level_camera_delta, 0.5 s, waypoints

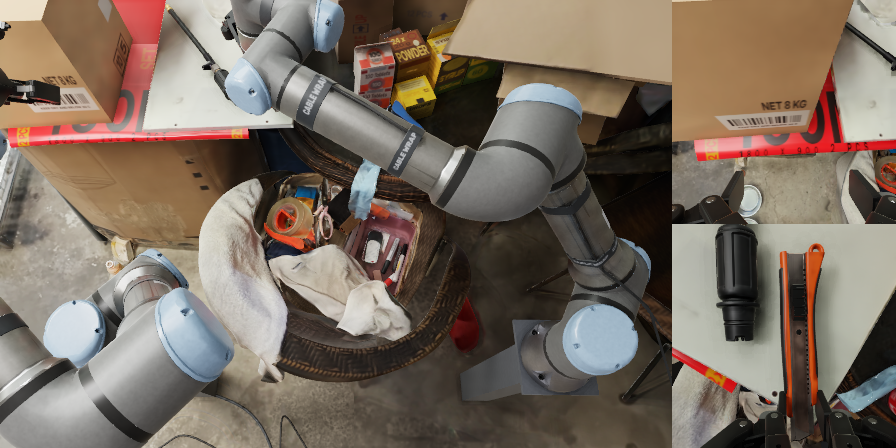R -146 843 657, -1 100 0, 84 1 54, 28. L -544 699 550, 1 88 48, 100 1 -2, 88. Camera 1137, -1 92 40, 100 1 0

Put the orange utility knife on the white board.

R498504511500497499473
